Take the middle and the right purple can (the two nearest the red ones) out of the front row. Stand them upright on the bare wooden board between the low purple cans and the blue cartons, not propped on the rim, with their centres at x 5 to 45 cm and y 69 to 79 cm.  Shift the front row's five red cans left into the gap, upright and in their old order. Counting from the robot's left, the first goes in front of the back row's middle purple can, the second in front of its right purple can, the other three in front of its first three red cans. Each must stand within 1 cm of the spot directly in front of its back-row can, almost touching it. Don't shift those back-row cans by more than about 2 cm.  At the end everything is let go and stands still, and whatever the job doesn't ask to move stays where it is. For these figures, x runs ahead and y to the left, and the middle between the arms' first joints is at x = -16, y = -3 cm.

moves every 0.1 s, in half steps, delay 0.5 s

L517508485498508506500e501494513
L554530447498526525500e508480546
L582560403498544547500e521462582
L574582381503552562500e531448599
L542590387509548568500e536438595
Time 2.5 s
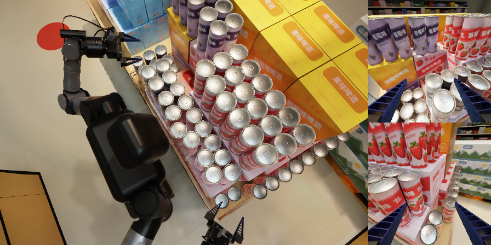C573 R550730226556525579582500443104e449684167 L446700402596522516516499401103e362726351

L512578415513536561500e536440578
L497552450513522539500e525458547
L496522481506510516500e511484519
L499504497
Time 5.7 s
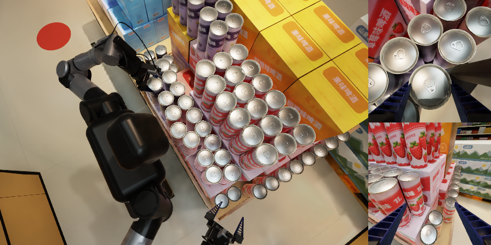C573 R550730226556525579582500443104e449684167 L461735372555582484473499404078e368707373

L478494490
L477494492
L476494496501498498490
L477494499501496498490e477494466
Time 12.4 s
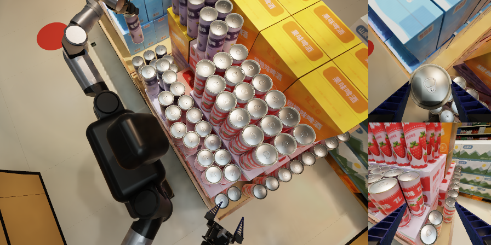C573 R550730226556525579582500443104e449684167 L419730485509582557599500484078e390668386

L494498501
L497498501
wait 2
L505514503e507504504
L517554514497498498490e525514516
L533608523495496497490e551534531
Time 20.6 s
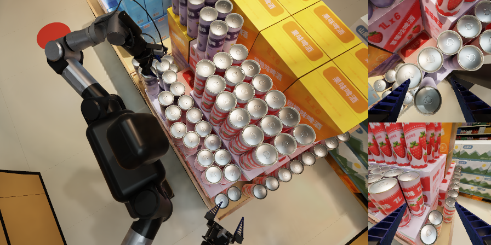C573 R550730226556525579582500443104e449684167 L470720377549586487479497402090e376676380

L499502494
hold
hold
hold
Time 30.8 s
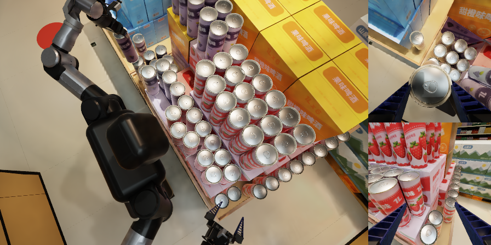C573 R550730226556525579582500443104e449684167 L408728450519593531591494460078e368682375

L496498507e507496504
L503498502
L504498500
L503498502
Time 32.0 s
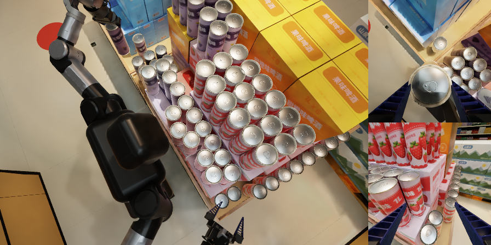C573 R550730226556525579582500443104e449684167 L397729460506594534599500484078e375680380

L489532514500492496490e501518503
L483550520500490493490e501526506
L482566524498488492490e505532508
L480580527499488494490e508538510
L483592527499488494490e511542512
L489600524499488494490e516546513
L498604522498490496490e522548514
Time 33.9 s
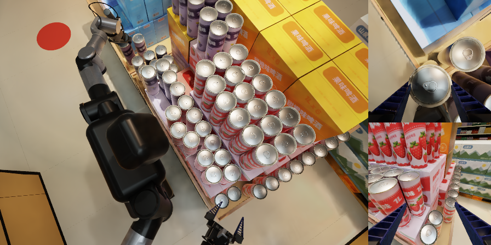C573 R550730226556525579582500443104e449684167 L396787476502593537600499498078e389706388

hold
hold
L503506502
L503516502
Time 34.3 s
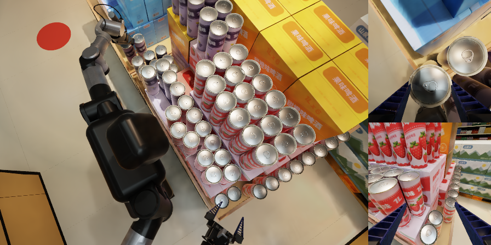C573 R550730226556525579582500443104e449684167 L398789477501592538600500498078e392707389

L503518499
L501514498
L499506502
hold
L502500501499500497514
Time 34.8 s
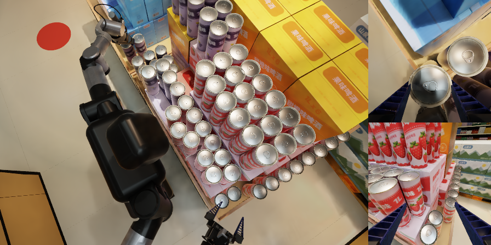C573 R550730226556525579582500443104e449684167 L398790477501592538600501497078e393708389

L502500501499500497514
L501502498500498500510
L497508493
L496506495
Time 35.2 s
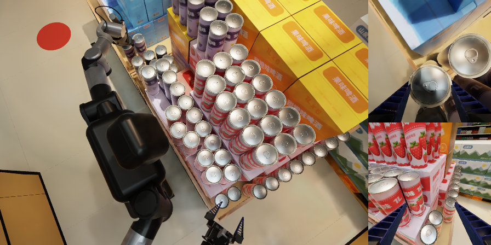C573 R550730226556525579582500443104e449684167 L398792477500592538600501497078e394709389

L498504496
L502492497
L499480497
L497468501
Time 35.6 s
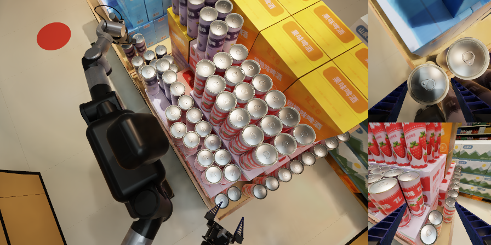C573 R550730226556525579582500443104e449684167 L399791477501592539600500498090e394709389

L500468500
L500470500
L499470502
L497470501
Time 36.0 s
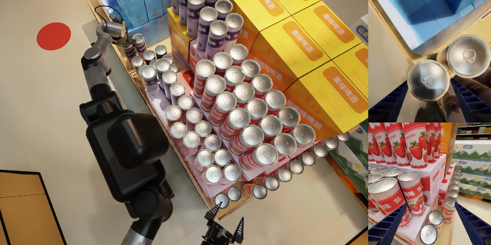C573 R550730226556525579582500443104e449684167 L398790477501592538600500498090e393708389

L498470499
L498482499
L500494500
hold
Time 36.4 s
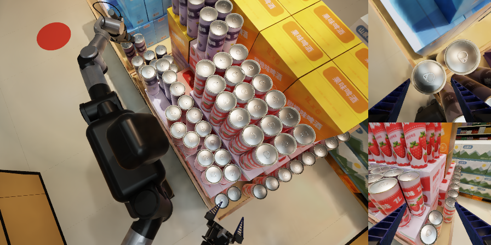C573 R550730226556525579582500443104e449684167 L399784477501592538600500497090e390704389

hold
L514492504501504498500e503496502
L554470509502518497500e512484508
L609434516507536497500e520466513
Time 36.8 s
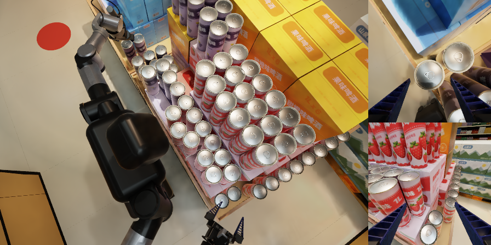C573 R550730226556525579582500443104e449684167 L398780477501592538600500498090e389702389

L654400512508552498500e528448516
L679376496510564499500e532432516
L683358475512572500500e528418508
L668350447513576506500e520406499
L638350420513576509500e507398485
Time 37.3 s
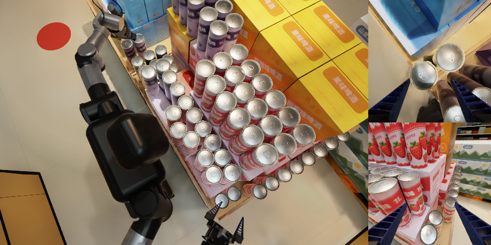C573 R550730226556525579582500443104e449684167 L409774478507592539599499485090e391697390

L599362398511574512500e491398473
L556382384509566513500e478402460
L517400375505560510500e460410448
L482424374501552510500e448426440
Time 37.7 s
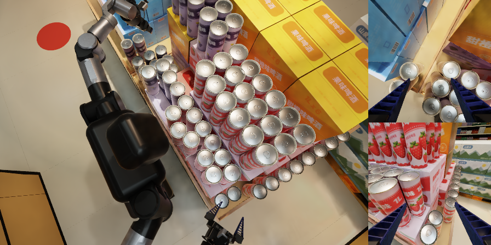C573 R550730226556525579582500443104e449684167 L445746473526589538579502439090e395682391

L463446373496544507500e441446436
L455466378492538502500e435464434
L452480386491530496500e434480436
L456490395488524492500e439494444
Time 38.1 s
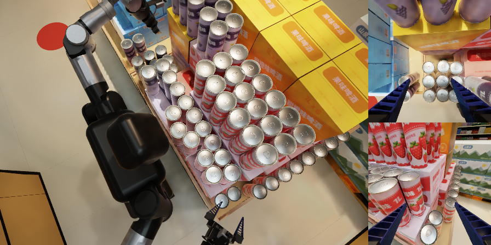C573 R550730226556525579582500443104e449684167 L459720450537589527540511409090e392664384

L465496411488520492500e449504453
L477500433490514493500e464506467
L487502461494508494500e479506481
L495502485e491502492
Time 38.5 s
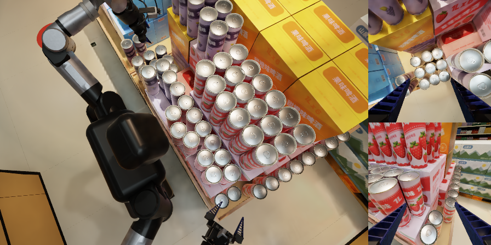C573 R550730226556525579582500443104e449684167 L451711425541590512512507401090e380654372

L499502497
hold
hold
hold
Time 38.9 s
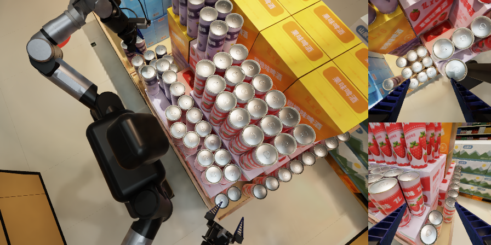C573 R550730226556525579582500443104e449684167 L446710411547588501502500400090e372654364

L504504493497502501500e502502504
L521508483494504501500e506506513
L542516465493506500500e508514524
L562520448491508499500e513522532
L577522428488512500500e521526542
L585522409487516501500e531526548
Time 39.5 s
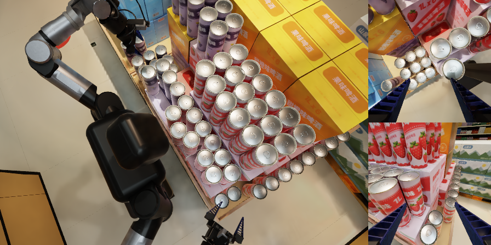C573 R550730226556525579582500443104e449684167 L446710411547588500501500400090e371655364

L587520394490518501500e538526551
L585514383493520503500e547524552
L576512375498522503500e557520551
L566508369501524503500e563516546
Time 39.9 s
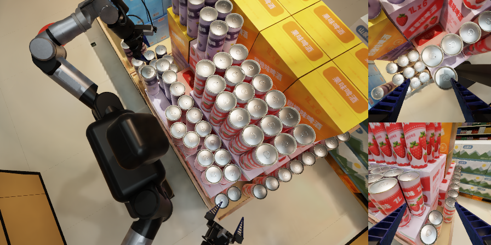C573 R550730226556525579582500443104e449684167 L457715401547588492497492400090e375658370

L551506369503524502500e569508540
L538506375508522503500e572502532
L525506383512520500500e572494525
L513508394513520499500e568490516
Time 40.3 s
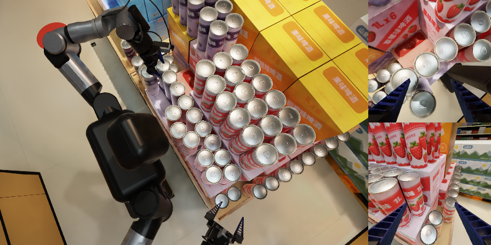C573 R550730226556525579582500443104e449684167 L474718378543588481485486402090e384663380

L504508410513518499500e563488510
L498508425513514499500e554486504
L496506443512512496500e545486500
L494506461509510497500e532490499
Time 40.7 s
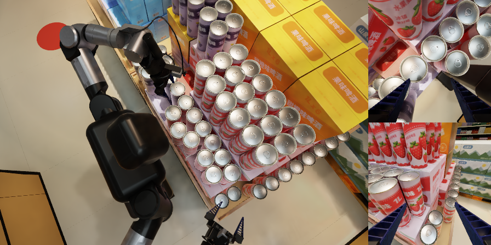C573 R550730226556525579582500443104e449684167 L483720352538590479472489405090e397664387

L496504476506506499500e518494498
L499500490e508496498
hold
hold
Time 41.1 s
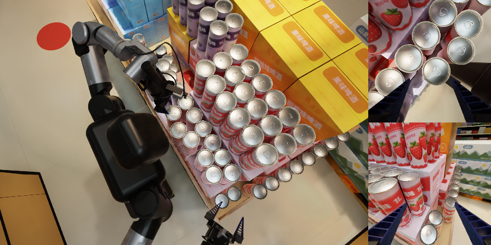C573 R550730226556525579582500443104e449684167 L483722337537591483463497407090e408662389

hold
hold
L503510499505492508500
L504520500508484517500
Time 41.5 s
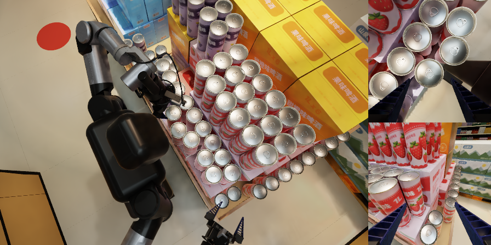C573 R550730226556525579582500443104e449684167 L482723334537592484460500408090e413660388

L506524499508482522500
L507524500508480522500
L506524502504482519500
L504522500504486517500
L504514500503490509500e537514498
L504512500e522518502
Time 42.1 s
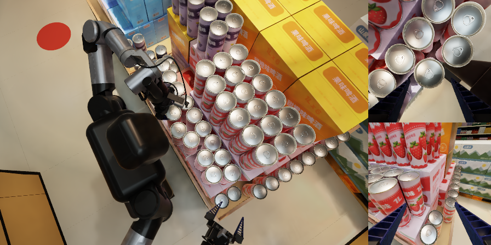C573 R550730226556525579582500443104e449684167 L483726334528595491469500405090e422660388

L503516499
L500518500
L501516498
L501516498
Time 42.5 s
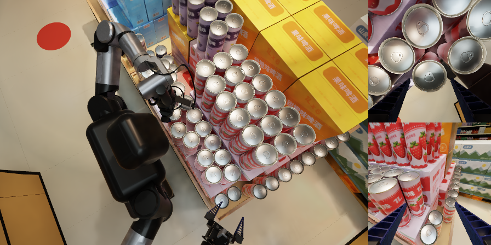C573 R550730226556525579582500443104e449684167 L484730334518598497480501402090e432660386

L501514498
L500514500
L500508500
L498508499
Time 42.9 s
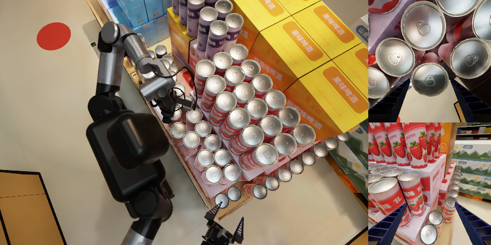C573 R550730226556525579582500443104e449684167 L484733334518598497480501402090e435662387

L501510498
L500512500
L500510500
L498510499
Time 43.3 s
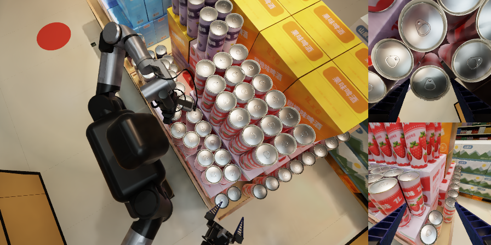C573 R550730226556525579582500443104e449684167 L485735334518598497480501402090e436663387

L498510499
L500506500
L500504500499500502476
L500502500499500502476
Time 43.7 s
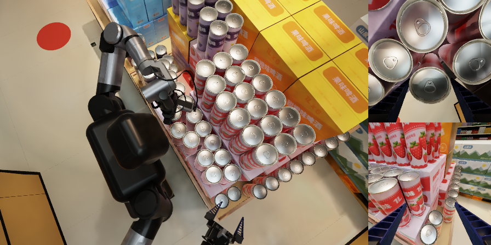C573 R550730226556525579582500443104e449684167 L485737334518598497480501402090e436663387

L500502500499500502485
L500502500499500502489
L498502499499500502489
L498502499500500500489
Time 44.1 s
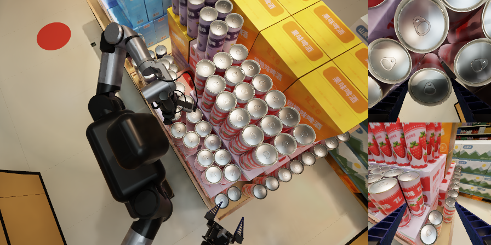C573 R550730226556525579582500443104e449684167 L485738334518598497480501402081e437664387

L498492499
L498484499
L501484498
L512486500
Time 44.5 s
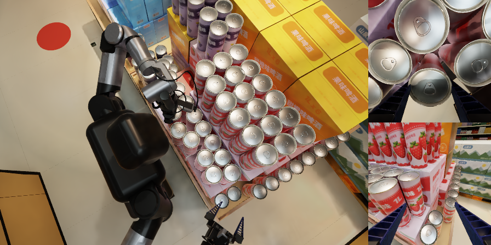C573 R550730226556525579582500443104e449684167 L485738334518598497480500402078e437664387

L509490501
L507492500
L509492501
L506494502
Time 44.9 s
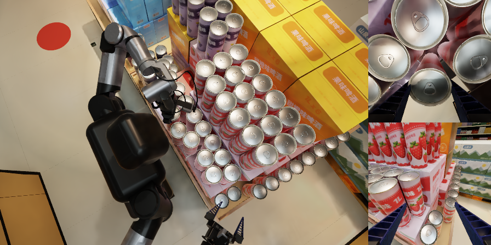C573 R550730226556525579582500443104e449684167 L483737333516599496480500402078e437663387

L504496500
hold
hold
hold
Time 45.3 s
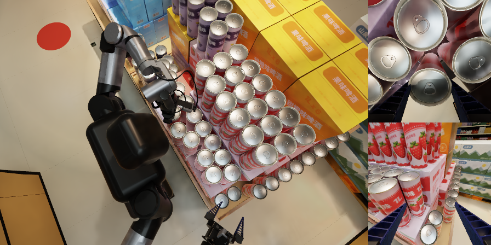C573 R550730226556525579582500443104e449684167 L484736333517599496480500402078e437663387

hold
L492500509
L484500518499502502490
L479502522
L479502522501502503490
L480502520
L480502520499504502490
